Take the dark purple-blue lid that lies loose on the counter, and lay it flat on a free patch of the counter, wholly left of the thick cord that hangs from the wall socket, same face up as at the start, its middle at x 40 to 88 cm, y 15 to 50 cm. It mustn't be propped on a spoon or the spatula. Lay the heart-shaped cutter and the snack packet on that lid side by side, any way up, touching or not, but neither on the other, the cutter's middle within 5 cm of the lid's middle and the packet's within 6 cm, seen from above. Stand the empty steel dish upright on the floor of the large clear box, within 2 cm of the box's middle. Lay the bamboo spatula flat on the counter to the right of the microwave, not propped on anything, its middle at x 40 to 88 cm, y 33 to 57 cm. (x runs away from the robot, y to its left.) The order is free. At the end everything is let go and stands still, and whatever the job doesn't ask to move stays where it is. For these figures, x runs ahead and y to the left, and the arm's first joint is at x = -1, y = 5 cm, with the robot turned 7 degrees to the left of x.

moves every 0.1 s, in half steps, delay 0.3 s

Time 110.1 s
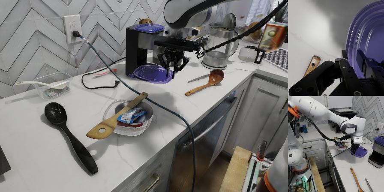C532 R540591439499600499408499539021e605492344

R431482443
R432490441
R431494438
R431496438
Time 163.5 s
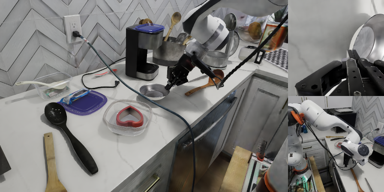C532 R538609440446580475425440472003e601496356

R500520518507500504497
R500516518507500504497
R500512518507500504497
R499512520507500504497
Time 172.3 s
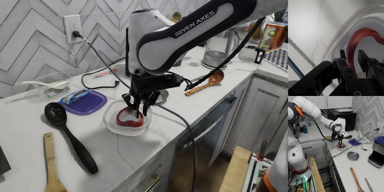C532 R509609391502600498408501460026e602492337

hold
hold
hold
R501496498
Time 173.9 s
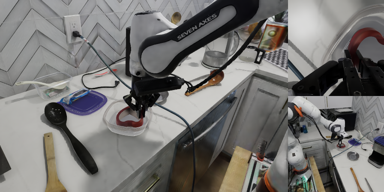C532 R509610391500600500408500460012e603492336

R500432500
R500412500
R500402500
R500400500
R499428502
R499458502
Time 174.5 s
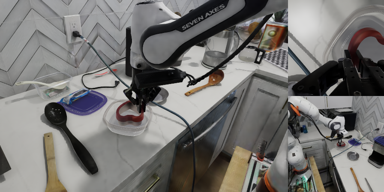C532 R510602391499600501408500460012e606492334

R499484502
R498496504
R496498503
R496498503
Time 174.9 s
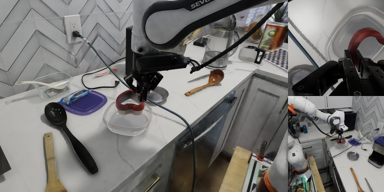C532 R510592390499600502408499460012e610491331

R495498504
R494498503
R494500503
R495500502
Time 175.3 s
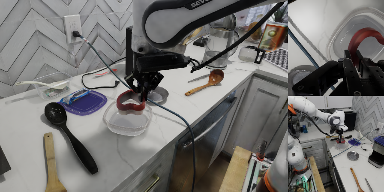C532 R510592390499600501408500460012e610491331

hold
hold
hold
R500498496
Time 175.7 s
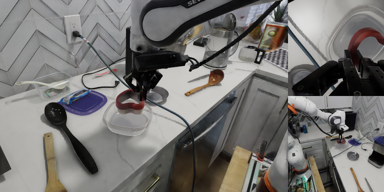C532 R509591391500600500408500461012e609491332

R500498496
R500498496
hold
hold
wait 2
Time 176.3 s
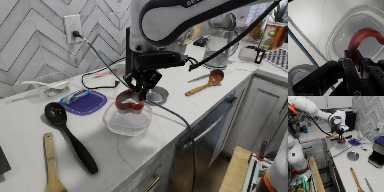C532 R509592391500600500408500461012e609491333

hold
hold
hold
hold
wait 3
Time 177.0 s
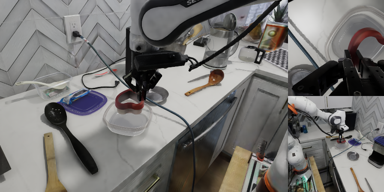C532 R509591391500600500408500460012e609491333

R481504510500508500490
R459504521500516500490
R434504535500526500490
R412508546501532498490
R402512552499534497490
R396516555500536496490
R393516556500538496490
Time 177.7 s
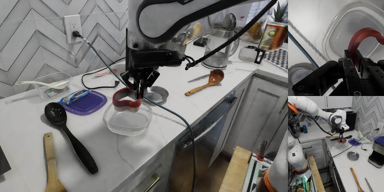C532 R506590393499600500406499466012e606492334

R396516555500538496490
R396514555501536494490
R396514555501536494490
R397512554503536495490
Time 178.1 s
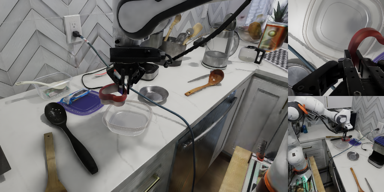C532 R491591400498600499401497483012e594494343

R397514554503536495490
R398514555503536495490
R407534550503534495490
R420550548503530495490
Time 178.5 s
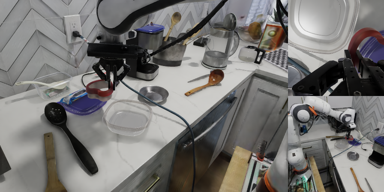C532 R480591405498600498400498497012e584499349

R442550537503522495490
R463556528505514496490
R478552520505510496490
R484546517506508497490
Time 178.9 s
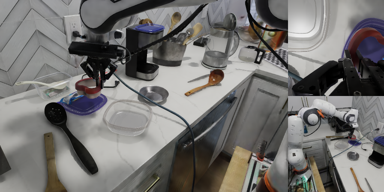C532 R469594410498600498401498510012e574505355

R487542516505508498490
R487538516507508499490
R488536514507508499490
R488530514507506499490
